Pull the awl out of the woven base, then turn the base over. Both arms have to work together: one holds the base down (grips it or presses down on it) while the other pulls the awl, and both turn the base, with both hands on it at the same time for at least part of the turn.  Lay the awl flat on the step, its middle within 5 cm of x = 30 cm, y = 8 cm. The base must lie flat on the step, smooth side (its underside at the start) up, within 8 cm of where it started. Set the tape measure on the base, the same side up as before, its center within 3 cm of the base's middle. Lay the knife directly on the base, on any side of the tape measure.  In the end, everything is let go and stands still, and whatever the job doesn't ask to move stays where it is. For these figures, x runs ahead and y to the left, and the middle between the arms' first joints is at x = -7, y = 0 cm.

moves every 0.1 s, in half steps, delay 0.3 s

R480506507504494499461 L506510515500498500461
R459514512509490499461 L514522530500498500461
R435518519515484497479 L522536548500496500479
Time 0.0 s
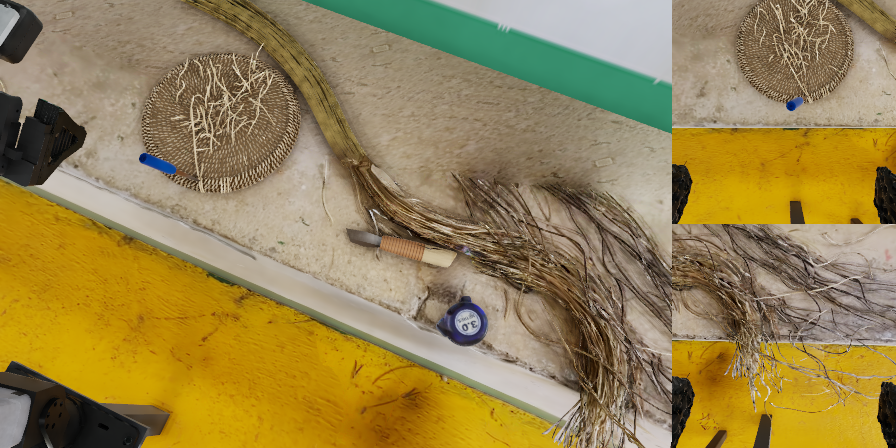C571 R594612243521587544590500457094 L428610319519587546590503457094

R421508524523482494500 L528544564
R422500525529482492500 L530544570502494499500
R426500530530484494500 L530540574504492499500
R428504533528486495500 L530538574506490498500
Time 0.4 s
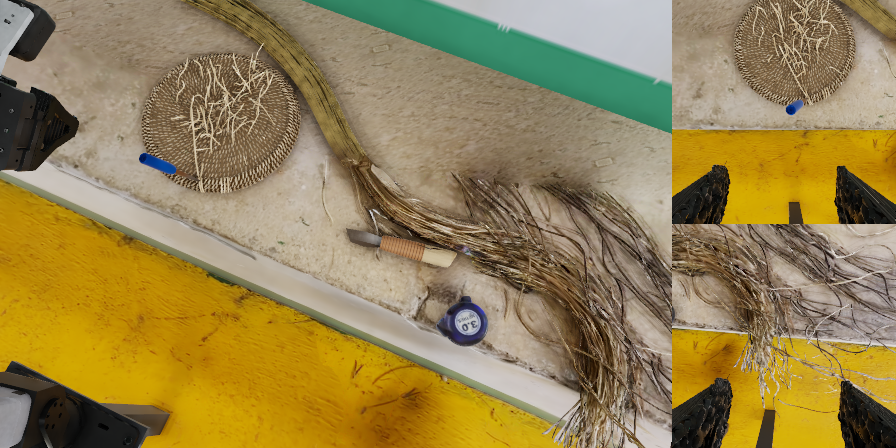C571 R585618245516587546594501466056 L430615323519588544590502457056

R430504537528486495500 L530538574507490500500
R432504536531488495500 L529540575506490501500
R434502534531488495500 L529540575506490501500
R435498536532490497500 L529540573504490499500
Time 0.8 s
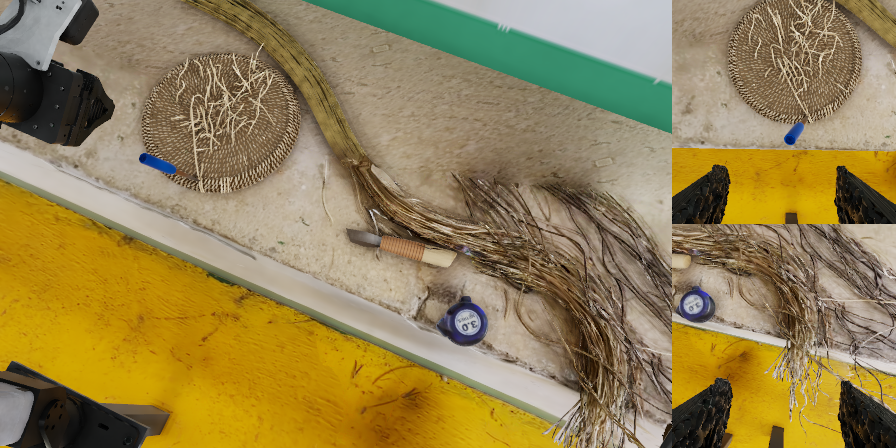C571 R570622248509583555598502481056 L434622333518588543591502459056

R433496540532490497500 L529540573504490499500
R433496540533490499500 L529540573504492499500
R432496538533490499500 L532540573507492500500
R433494540536490499500 L533536575507492500500
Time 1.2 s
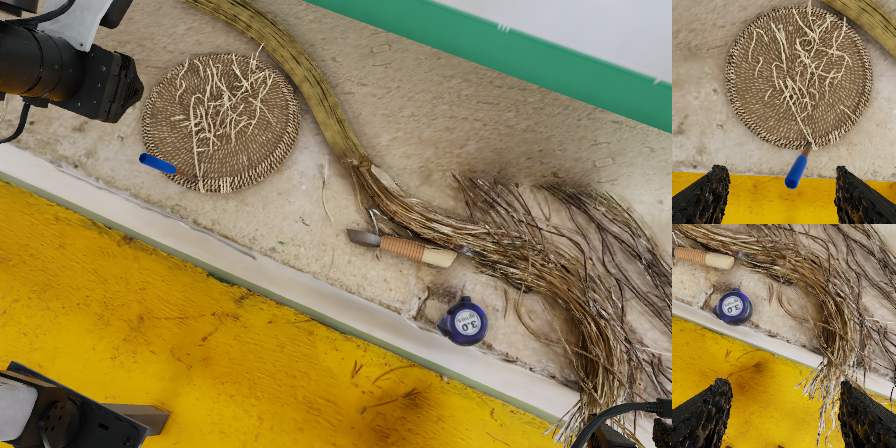C571 R557627252503578563600502493056 L438629343516589543593502462056

R431492541537490501500 L534530576509492499500
R431490541536490502500 L532528577509490499500
R429486542537490504500 L532524580510490498500
R426484545537490504500 L535524581510490498500
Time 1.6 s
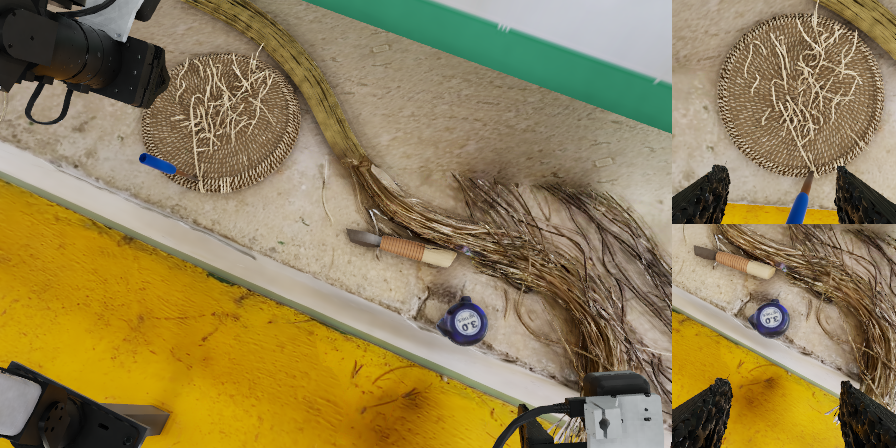C571 R544633255496572569600500506056 L442639351515590541593501464055

R426488545535490505500 L535524581509492499500
R425492546535490505500 L535526581509492499500
R423494547533488506500 L535528578507492500500
R422494545533488506500 L533530575507492500500
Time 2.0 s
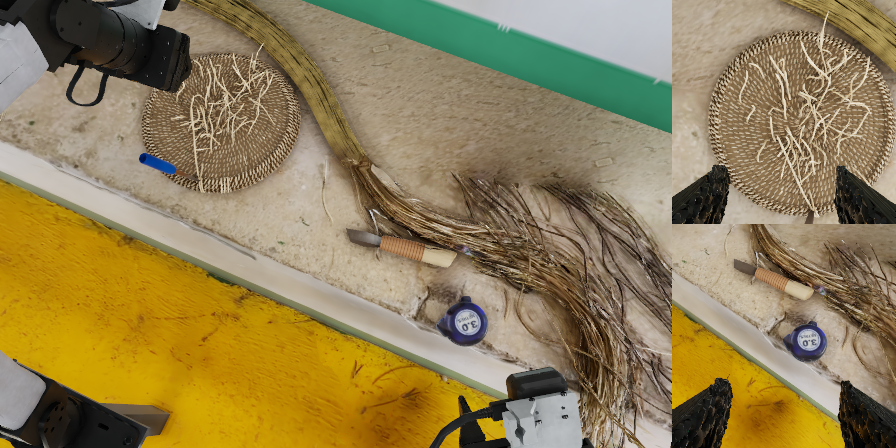C571 R533636258489566575599498516056 L446645360514590542594501467055

R419488545533486506500 L535532573507492500500
R415488543533484506500 L533536572507490500500
R415488543535484505500 L532536570506490501500
R414488541535482505500 L532540570506492501500
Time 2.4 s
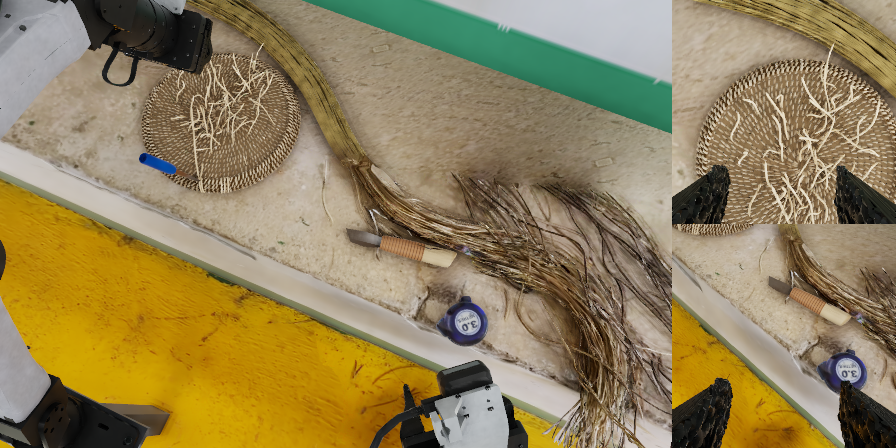C571 R519642263481558579596495527056 L451652372513590543595501470055

R412488542535482505500 L532542570503492500500
R411484541535480507500 L530544567503492500500
R410484539535480507500 L527552559500492503500
R409484537535478507500 L525560546495492503500
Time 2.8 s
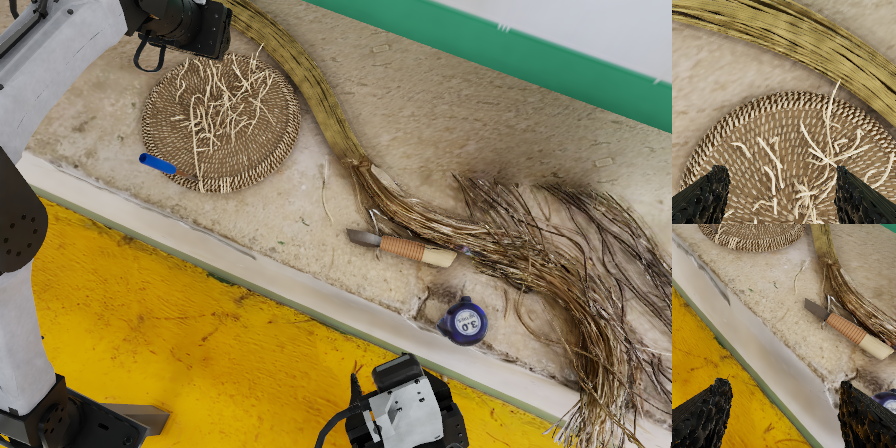C571 R506647267472551581592491537056 L455659382512589543596501472055

R407484534535478507500 L523564540493492505500
R405484532535476507500 L514570520487494506500
R401480530533474509500 L506570501484496509500
R399476530534474510500 L499570488481496508500
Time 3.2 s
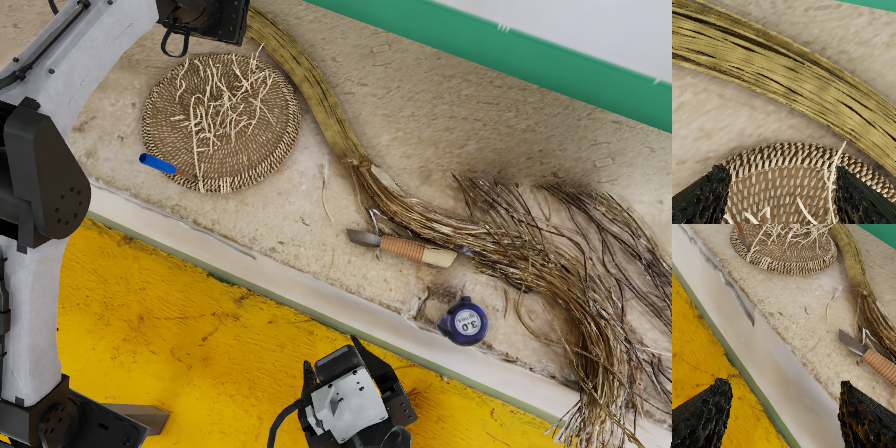C571 R493651272464544582588486546056 L459666392512588545597500475055

R393468532535472512500 L498560487486496508500
R385458535536470514500 L499552488490496507500
R385454535536470516500 L500546490493498505500
R390456531535470515500 L500548490493498505500
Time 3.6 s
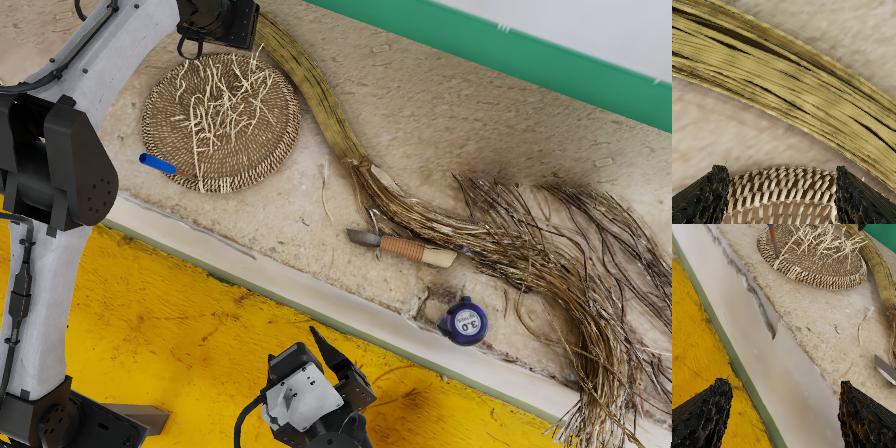C571 R482659275457540581582479554056 L460675394510591541597500476055

R398460525532472514500 L503548493495498503500
R409462520529474514500 L504536499
R420460515526478513500 L504534502
R430460512524480513500 L504534499
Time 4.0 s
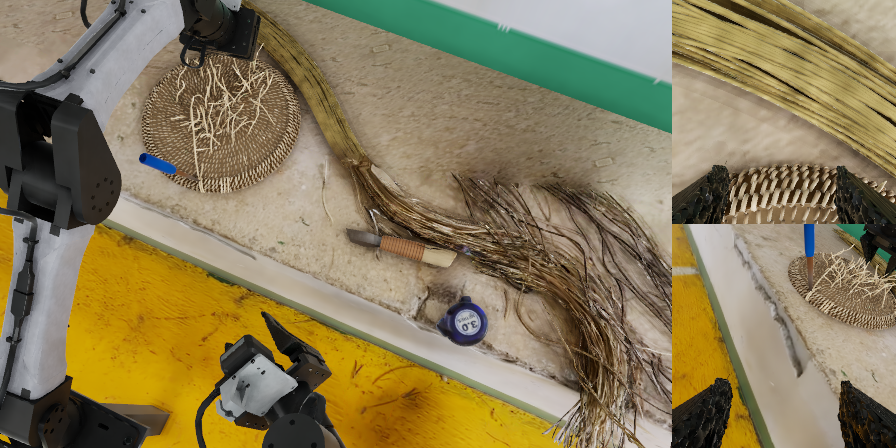C571 R468661280447532579575474561056 L460679392509592538597501476055

R441462510521484512500 L504534499
R447464508520486511500 L503534498
R453466506517486510500 L504530499
R455468505514486510500 L504530499
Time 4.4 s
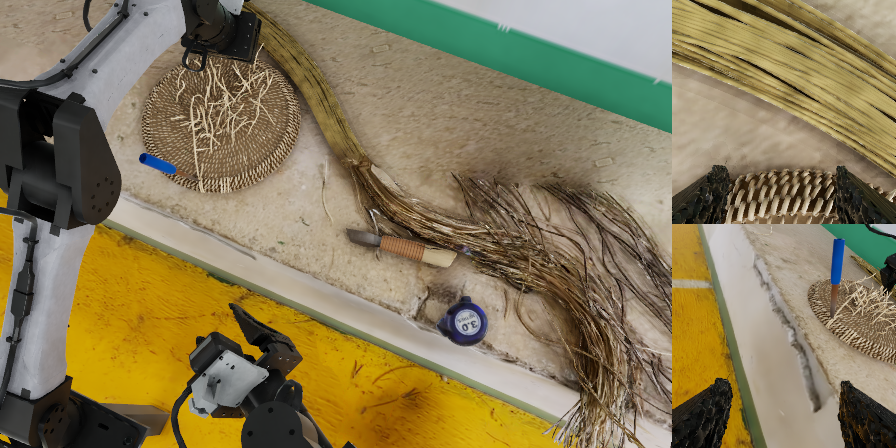C571 R460662282441526576571471564056 L460681392509592538597501476055

R456468507514488510500 L503530500
R456470507514488510500 L503532498
R457474506514488510500 L502534496
R465472503511490509500 L502532496
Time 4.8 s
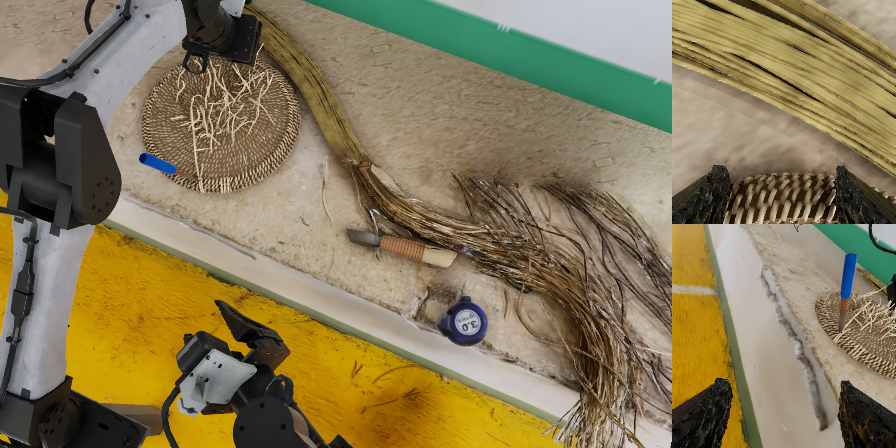C571 R457662283438524575568469566056 L460682393509592539597500476055

R471470501511492509500 L503528498
R474466501511492509500 L502526496
R474466501510492510500 L502526496
R474466501510494510500 L502526496
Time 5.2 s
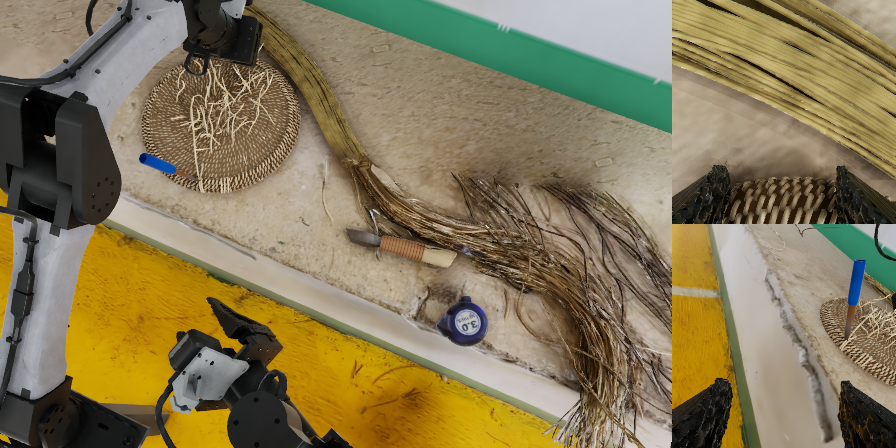C571 R455663284437523574567468567056 L460683393509592539597500476055

R474466501510494510500 L501524494
R478472501509494509500 L501522492
R487486499506496505500 L501520492
R496496501 L501520492
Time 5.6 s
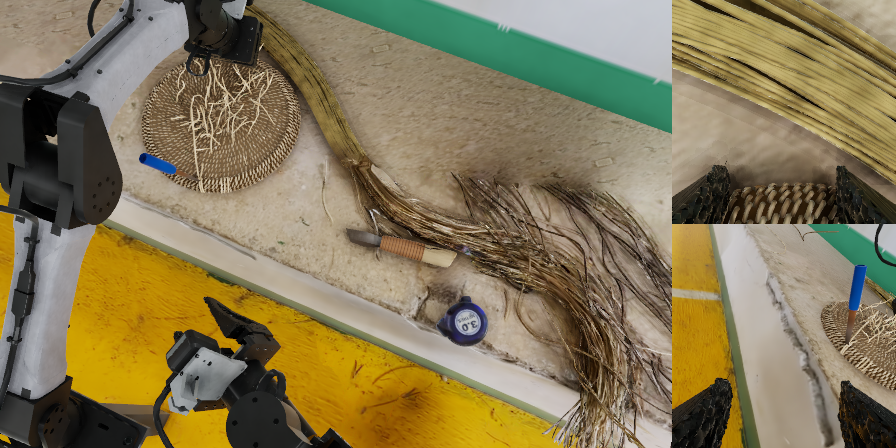C571 R453660284436520574567468567056 L460683393508591540597501477055

L501520492
L500520493
L500518493
L501518492
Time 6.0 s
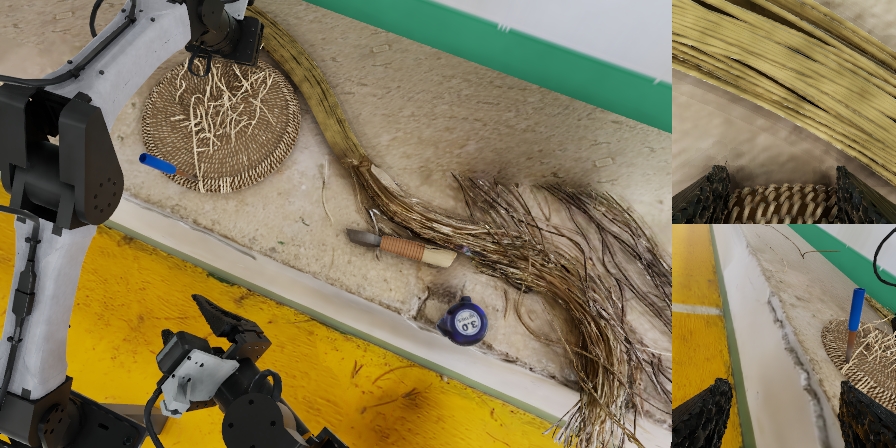C571 R452658284434517573566467567056 L460683393507591540597502477055

L501518492
L497520485491500501500
L496522476488500504500
L490526461482500505500
L485530447476500507500
L480532431471502508500
L478534417465502510500
L475534402461502510500
L471534386455502512500
L468530371453502513500
L467530359449502514500
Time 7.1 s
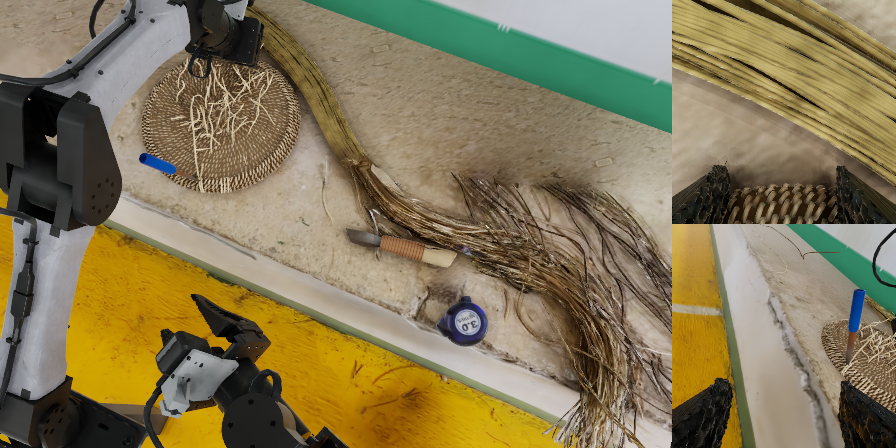C571 R452658284434516573566467567056 L460683393507591542597502478055

L468530351447502515500
L469530348446502514500
L471532361448502512500
L471530359446504514500
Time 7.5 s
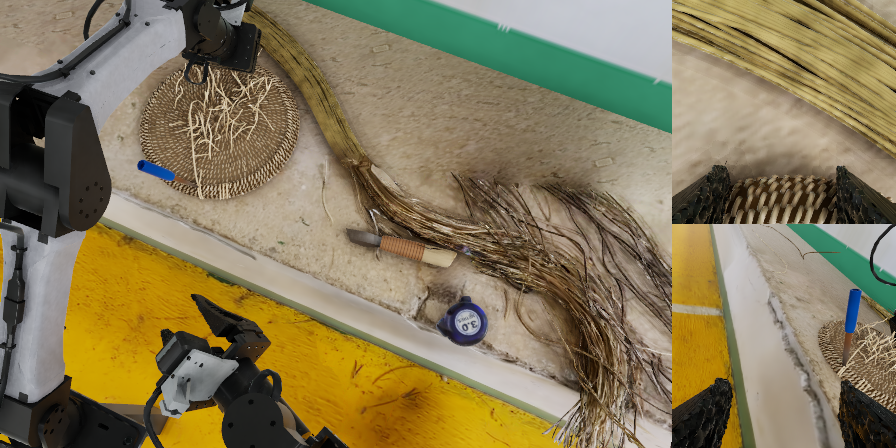C571 R452658284434516573566467567056 L459682389507591540597503478055

L471528359446504514500
L471528359446504514500
L470528357446504514500
L473528360448504512500
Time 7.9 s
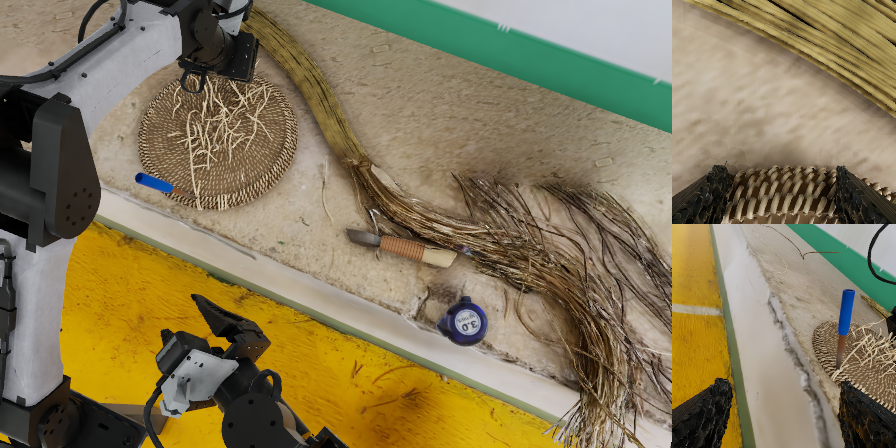C571 R452658284434516573566467567056 L458682384506592538598503478055

L471528359448504512500
L472528363448504512500
L472528366448504512500
L473528368448504512500
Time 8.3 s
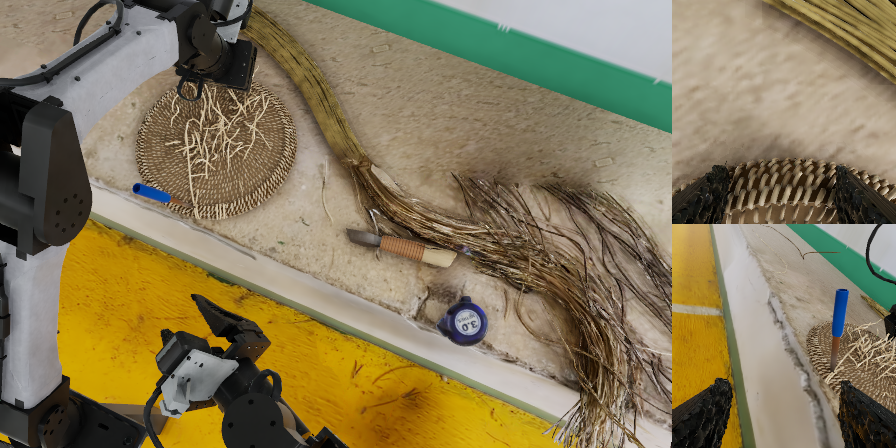C571 R452658284434516573566467567056 L458681379505593536598503479055

L472526366448504512500
L472526366448504512500
L472528370448504512500
L474528376450504513500
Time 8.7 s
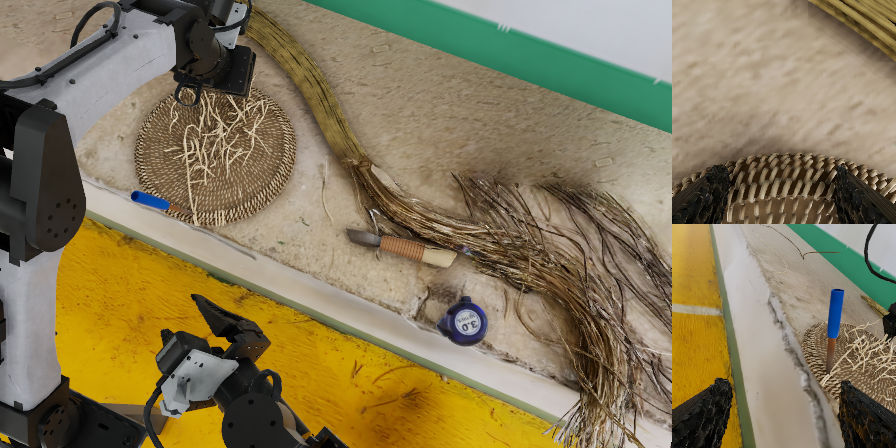C571 R452658284434516573566467567056 L457681377505594534598502479055

L475528381450504513500
L475528381450504513500
L473528382450504513500
L475528381450504513500
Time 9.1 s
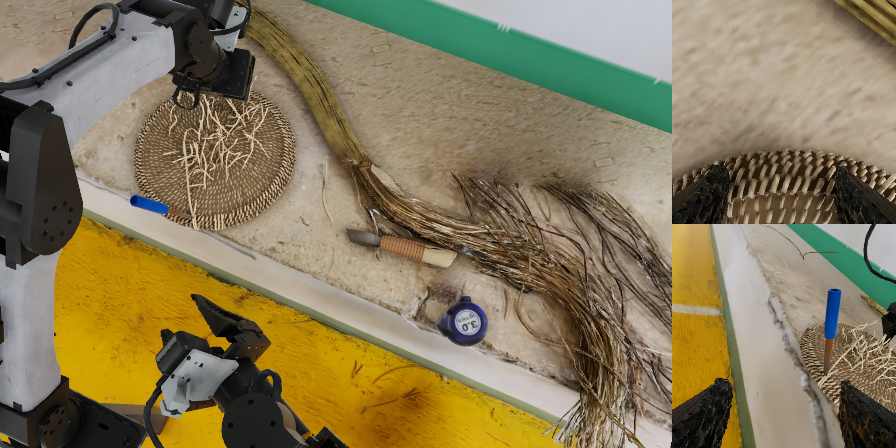C571 R452658284434516573566467567056 L457681376505594533598503479055

L475528381450504513500
L475528381450504513500
L481524411463504509500
L487520440475502506500
L489520442475502506500
L495516472485502503500
L501512502498500501500
L502510503
L503498500
L500482493
L515480487493516500500
L531476485494530499500
L546476485494542499500
L555472484494550499500
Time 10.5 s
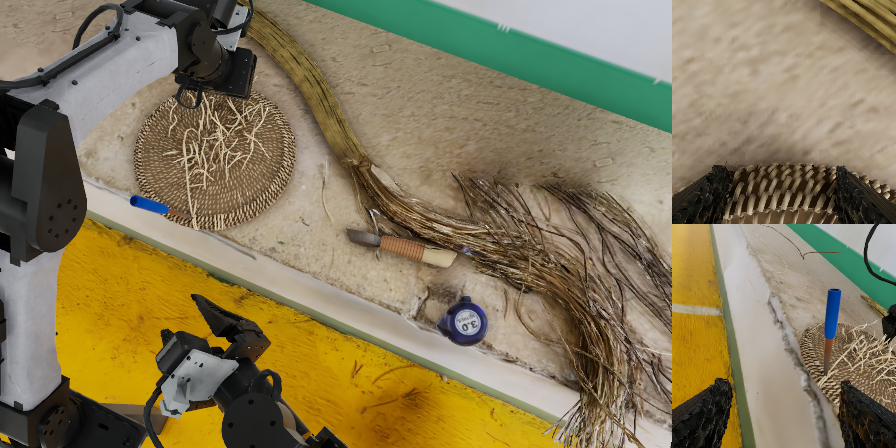C571 R452658284434516573566467567056 L458682377504594534598503479055

L559474483494556499500
L557474484494558499500
L541486486496546498500
L528498488496534498500
